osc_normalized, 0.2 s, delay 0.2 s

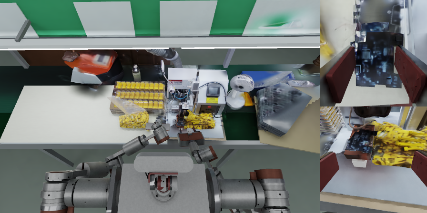R 444 -156 97, 82 9 -57, 10 -100 -1, 84. L 473 31 62, 38 -3 -92, -6 -100 0, 41. Camera -91 -1 1302, 51 2 -86, 1 -100 -2

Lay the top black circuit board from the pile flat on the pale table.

[0.000, 0.000, 0.000, 0.000, 0.000, 0.000, -1.00, -0.062, 0.361, 0.005, 0.006, 0.000, -0.080, 0.16]
